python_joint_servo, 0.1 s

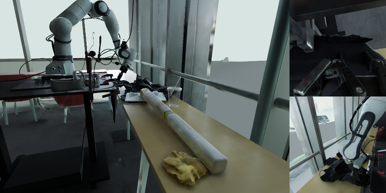R joints 27 47 -2 -111 19 129 15, 397 230 76, -51 3 -86, 12 99 -4, 43. Camera 258 -1316 372, 25 93 -28, 96 -26 0
arm.servo_j([0.468, 0.828, -0.043, -1.936, 0.335, 2.257, 0.270])
arm.gripper.move(0.043)

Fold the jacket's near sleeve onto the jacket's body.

arm.servo_j([0.444, 0.919, -0.024, -1.868, 0.349, 2.293, 0.230])
arm.gripper.move(0.004)
